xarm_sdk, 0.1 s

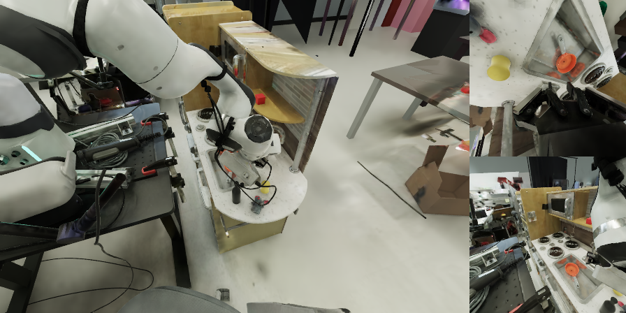R 639 -60 71, 14 52 -84, -60 72 35, 43. Camera 431 -603 662, 19 68 -71, 96 -27 0
arm.set_servo_cartesian([639.0, -59.7, 70.5, 157.5, 24.5, -149.9])
arm.set_gripper_position(415)

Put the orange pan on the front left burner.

arm.set_servo_cartesian([610.0, -53.6, 59.6, 163.3, 17.8, -140.9])
arm.set_gripper_position(420)
